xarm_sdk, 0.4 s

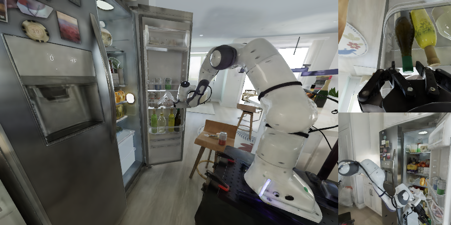R 679 -399 906, 42 -52 -74, 77 64 -2, 57. Camera 133 544 1203, 55 -77 -31, -81 -59 3
arm.set_servo_cartesian([679.3, -399.4, 905.9, -178.5, 41.9, 130.7])
arm.set_gripper_position(554)

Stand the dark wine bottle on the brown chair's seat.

arm.set_servo_cartesian([690.8, -404.8, 893.4, -179.4, 42.1, 130.6])
arm.set_gripper_position(553)
